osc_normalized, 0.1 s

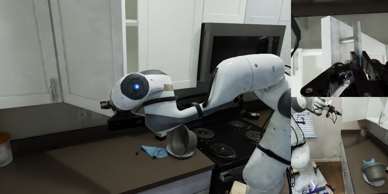R 566 257 520, 74 -49 -47, 56 83 1, 14. Camera 26 777 794, 56 -77 -30, -81 -59 0

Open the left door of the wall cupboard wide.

[0.001, 0.027, 0.000, 0.000, 0.000, 0.000, 1.00]
